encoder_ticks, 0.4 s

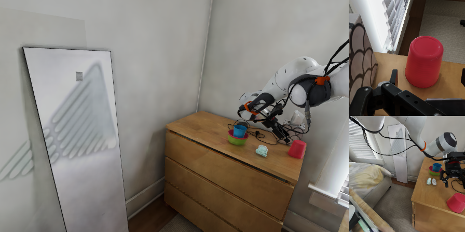R joints -18 62 -22 -66 -25 92 -49, 426 -478 85, -77 -32 -56, -38 92 0, 89. Camera 164 589 516, 71 -60 -36, -62 -78 7
1844,2750,1798,1293,1764,3094,1491,89

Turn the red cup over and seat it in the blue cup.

1838,2729,1788,1207,1758,3165,1503,89
